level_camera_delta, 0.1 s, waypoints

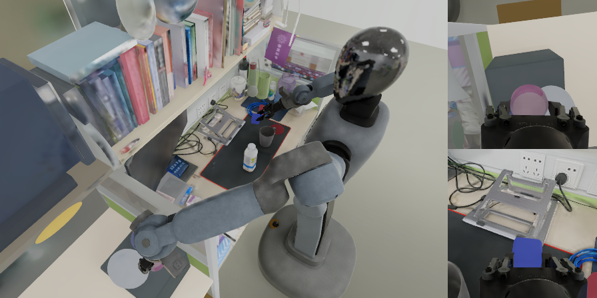R 191 1076 1148, -74 67 10, 12 -1 99, 42. L -214 864 273, -22 97 13, -65 -4 -76, 61. Camera 1158, 0 76 65, 100 0 0

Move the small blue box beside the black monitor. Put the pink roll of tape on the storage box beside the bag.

R500500500499500500458 L500548500501495499459
